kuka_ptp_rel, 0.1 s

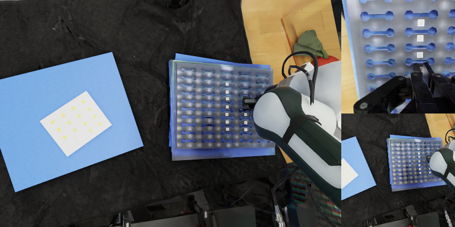R joints -21 26 4 -119 -3 145 -17, 551 -170 61, 0 1 -100, -5 100 1, 6. Camera 448 238 720, 10 -25 -96, 5 -96 26

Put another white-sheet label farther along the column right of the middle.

PTP_REL {A1 0.21, A2 0.03, A3 -0.18, A4 0.03, A5 -0.30, A6 -0.01, A7 0.30}
GRIP(19.3)
